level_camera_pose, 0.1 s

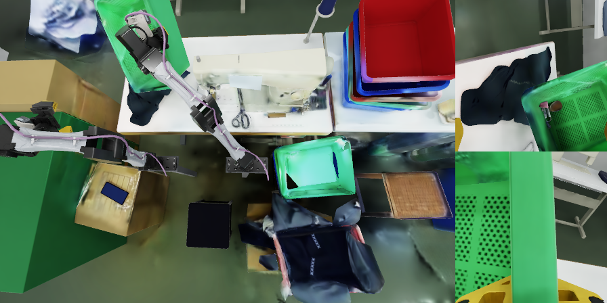R -311 613 611, 13 29 95, 94 -33 -4, 11. L -679 626 266, -12 58 81, 13 -80 59, 93. Camera 952, -7 98 19, 100 7 0
R422653403513529595594467496011 L330656317488558581513420559093

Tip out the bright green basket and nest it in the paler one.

R420646412507513599593462498000
